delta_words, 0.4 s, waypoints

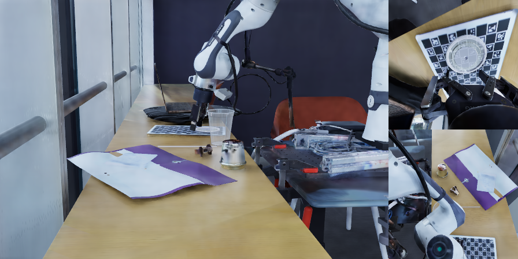R 7 309 1629, -20 98 5, -28 -1 -96, 87. Camera 323, 0 19 98, 100 0 0

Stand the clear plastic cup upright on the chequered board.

R left 1 up 51 near 3 tipright 1 open 1
